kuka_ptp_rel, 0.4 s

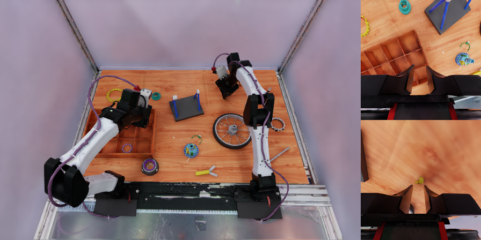R joints 8 146 136 -65 -10 -32, 518 -218 37, 23 22 -95, 66 -75 -2, 34. L joints -21 69 55 -37 -1 0, 283 198 152, 59 -22 -78, -35 -94 0, 37. Camera -181 8 936, 51 3 -86, 2 -100 -2

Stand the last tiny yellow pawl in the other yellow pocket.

R: PTP_REL {A1 0.00, A2 -0.32, A3 -2.79, A4 2.50, A5 0.01, A6 0.03}
R: GRIP(35.0)
L: GRIP(36.0)
